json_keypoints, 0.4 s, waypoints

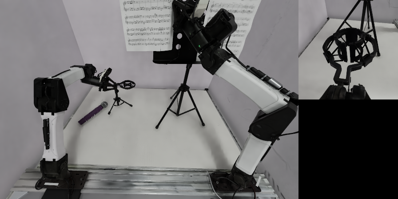R 380 -79 658, 66 50 56, -59 81 -3, 9. L 470 233 228, 10 -93 -35, -99 -11 2, 35. Camera -169 14 676, 76 -1 -66, 1 -100 2
{"right": {"points": [300.0, -138.3, 590.8, 388.2, -90.1, 658.0, 371.5, -66.9, 657.3]}, "left": {"points": [458.5, 345.0, 270.5, 443.0, 230.4, 228.5, 497.4, 236.5, 227.4]}}

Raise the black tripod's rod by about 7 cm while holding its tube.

{"right": {"points": [312.3, -159.0, 575.0, 399.3, -108.8, 641.3, 387.8, -92.4, 641.0]}, "left": {"points": [458.5, 345.0, 270.5, 460.3, 232.3, 228.1, 480.1, 234.5, 227.7]}}
